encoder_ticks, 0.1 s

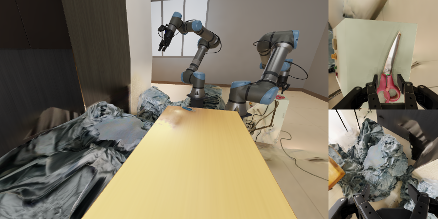R joints -73 -53 -112 -78 82 14, 371 -296 979, 50 -1 -87, 0 -100 1, 88. L joints 110 -130 -79 -58 89 -26, -735 108 593, -8 0 -100, -72 69 6, 48. Camera 874 908 975, -37 -85 -38, -91 40 0
1214,1442,778,1164,2984,2209,88,3300,569,1147,1390,3055,1750,48

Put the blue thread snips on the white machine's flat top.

1214,1442,778,1164,2984,2209,88,3300,595,1171,1339,3055,1750,48
